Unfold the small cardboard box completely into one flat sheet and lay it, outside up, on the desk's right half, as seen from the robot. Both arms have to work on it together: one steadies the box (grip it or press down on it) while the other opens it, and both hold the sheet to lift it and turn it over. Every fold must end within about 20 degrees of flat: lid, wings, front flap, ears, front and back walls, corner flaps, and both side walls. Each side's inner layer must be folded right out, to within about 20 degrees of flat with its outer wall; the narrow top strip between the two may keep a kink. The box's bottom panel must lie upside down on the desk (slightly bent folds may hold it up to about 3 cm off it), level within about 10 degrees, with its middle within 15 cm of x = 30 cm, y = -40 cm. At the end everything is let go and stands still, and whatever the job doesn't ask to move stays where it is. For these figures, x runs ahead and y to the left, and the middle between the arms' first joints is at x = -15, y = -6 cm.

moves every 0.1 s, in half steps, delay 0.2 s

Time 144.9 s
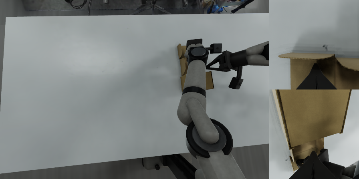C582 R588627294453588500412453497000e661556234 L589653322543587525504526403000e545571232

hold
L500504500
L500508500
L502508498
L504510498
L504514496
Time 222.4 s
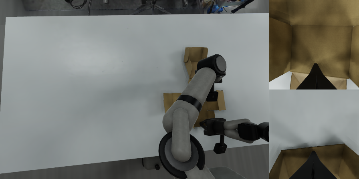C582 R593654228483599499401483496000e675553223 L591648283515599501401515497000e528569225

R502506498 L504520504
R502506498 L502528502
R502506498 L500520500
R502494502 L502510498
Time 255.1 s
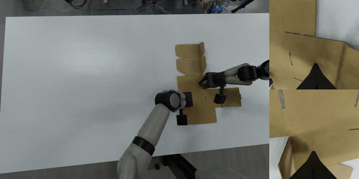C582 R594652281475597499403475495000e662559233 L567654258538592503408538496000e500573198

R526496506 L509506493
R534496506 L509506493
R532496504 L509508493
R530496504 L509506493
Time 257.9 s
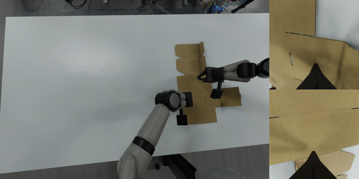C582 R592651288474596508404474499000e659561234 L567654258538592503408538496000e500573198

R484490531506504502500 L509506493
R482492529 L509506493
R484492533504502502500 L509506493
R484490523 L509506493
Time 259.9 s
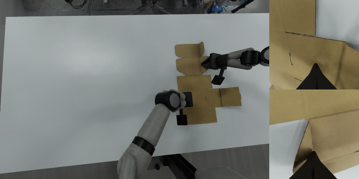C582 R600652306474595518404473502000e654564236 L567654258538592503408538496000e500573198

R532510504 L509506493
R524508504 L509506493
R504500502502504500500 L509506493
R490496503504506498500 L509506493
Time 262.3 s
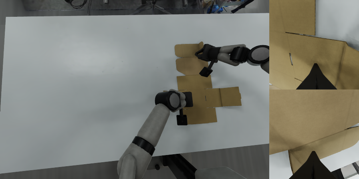C582 R592651322476589539406469512000e646567238 L567654258538592503408538496000e500573198

R514496501 L509506493
R522496501 L509506493
R530498502 L509506493
R524498502 L509506493
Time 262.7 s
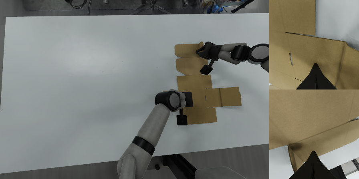C582 R594651323474588539406467512000e645567238 L567654258538592503408538496000e500573198

R518496501 L509506493
R516496501 L509506493
R518496501 L509506493
R516494501 L509506493
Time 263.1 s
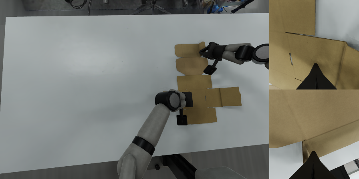C582 R599651324474588539406467512000e648567238 L567654258538592503408538496000e500573198

R510494501 L509506493
R506498500 L509506493
R506500502 L509506493
R506500502 L509506493
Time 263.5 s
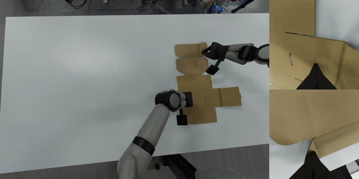C582 R602652324475588539406468512000e649567237 L567654258538592503408538496000e500573198

R508502503 L509506493
R506500502 L509506493
R506498502 L509506493
R504498502 L509506493
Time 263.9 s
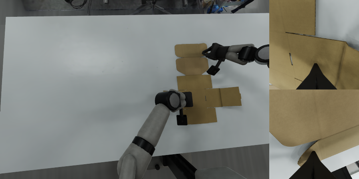C582 R604653324475589539406468512000e649567237 L567654258538592503408538496000e500573198

R504500502 L509506493
R508500505 L509506493
R504500502 L509506493
R506500502 L507506492
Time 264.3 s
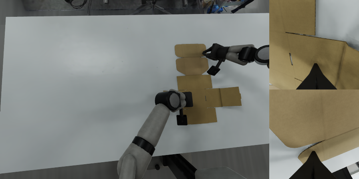C582 R605654324474588539406468511000e649567237 L567654258538592503408538496000e500573198

R508504501 L507506492
R508504501 L509506493
R508504501 L507508492
R506504500 L509506493
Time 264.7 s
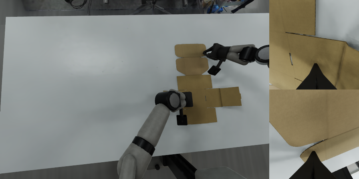C582 R605654324473588539406467511000e649568237 L567654258538592503408538496000e500573198

R506504500 L507506492
R506504500 L509506493
R506504500 L509506493
R506502500 L509506493
R506504500 L509506493
R506504500 L509506493
R523466489500500506540 L509476493
R539430479501498514540 L509446493
R570418465501498514531 L508424495
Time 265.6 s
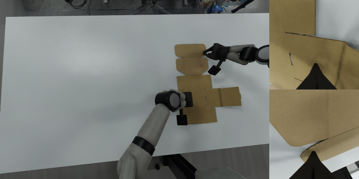C582 R604653322470588538407464510009e653565236 L568654258538592503408539495000e499571198

R582414465505498516511 L505412508
R560446466503498512500 L498436506504500496540
R538472476502500506500 L490460501505500492540
R517480481502498506500 L486476497505498488531
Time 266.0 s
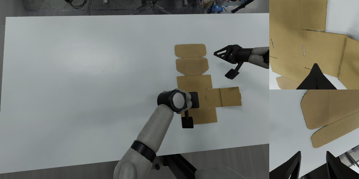C582 R618640315462584538410456508039e668558230 L567641257538592503408538495008e498565196

R507480478501496508500 L490476495505500488511
R517476483502500506500 L492476495505500490500
R523478483502500506500 L492476495505500490500
R517478483502498506500 L492474495505500488500
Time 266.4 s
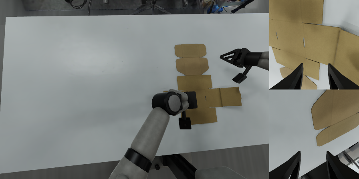C582 R621638310459583537412453507039e674555227 L563638257544590506410544494038e496561193

R513482489 L496482494503500492500
R511484487502500504500 L494486494503500492500
R509484481501498508500 L494486496503500490500
R515484479501498508500 L484486497505500490500
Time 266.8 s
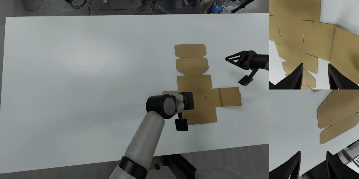C582 R624636307456582537413451506039e678552223 L560635257548587509413549494038e494558189

R521484479502500506500 L484486497505500488500
R517484479502500506500 L484486495505500488500
R515484479502498506500 L486486493503500490500
R517482481502498506500 L486484495503500490500
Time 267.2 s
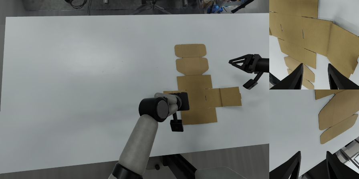C582 R627635302453580537415447505039e682550220 L555633257553584513416554494038e493555187

R511486487 L494488496503500492500
R511488485502498504500 L490492497503500492500
R509488479502498506500 L488494497505500490500
R516488475502498506500 L484494499505498488500
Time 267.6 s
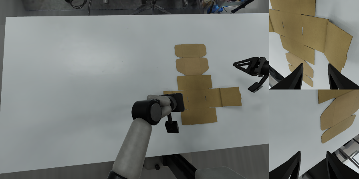C582 R630634299450578537417445504039e684549217 L551631257557581514419558494038e492554184

R519486479 L478498499505496490500
R517486479502498506500 L478498501505498490500
R515486479502498506500 L478496503505498490500
R518488475502498506500 L480494503505496490500
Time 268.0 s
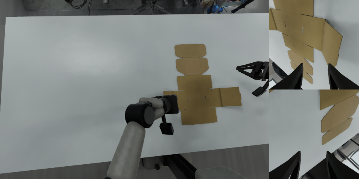C582 R633633294447576536419442503039e687547214 L547631256561577517422563495038e492553183

R509492483 L490496499503498492500
R509490485502500504500 L490502503505498492500
R507490480502498506500 L492508505507498490500
R514494473500498506500 L488514503507496490500
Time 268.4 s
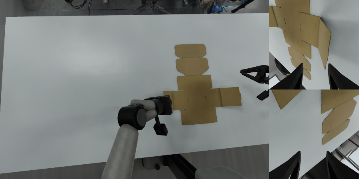C582 R636632290444575536420440502039e689545211 L543631256565574519425567495038e491552181

R518494475502498506500 L488514501505496488500
R514494473502498506500e520500473 L486512503505496488500e494524494
R514492475502500506500e520502473 L486512505507498490500e495526492
R516494475500500506500 L490516495505498490500
